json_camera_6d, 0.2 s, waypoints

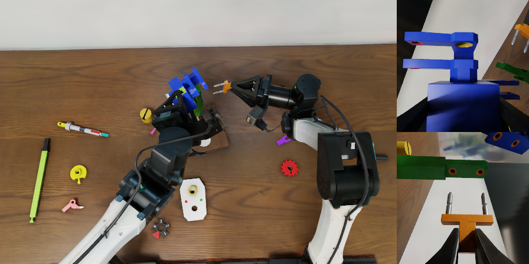R 100 -123 841, -97 -22 8, 1 -36 -93, 15. L -35 -66 685, 11 -80 59, 44 57 69, 52. Camera 932, 0 -38 -93
{"right": {"position": [0.100, -0.123, 0.841], "rotation": [-0.234, 0.904, -0.357, 0.010, -0.365, -0.931], "gripper": 0.015}, "left": {"position": [-0.035, -0.066, 0.685], "rotation": [0.891, -0.180, -0.417, 0.440, 0.571, 0.694], "gripper": 0.052}}

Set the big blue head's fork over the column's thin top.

{"right": {"position": [0.100, -0.123, 0.841], "rotation": [-0.237, 0.902, -0.361, 0.005, -0.370, -0.929], "gripper": 0.000}, "left": {"position": [0.008, -0.094, 0.675], "rotation": [0.976, 0.196, -0.100, 0.019, 0.379, 0.925], "gripper": 0.011}}
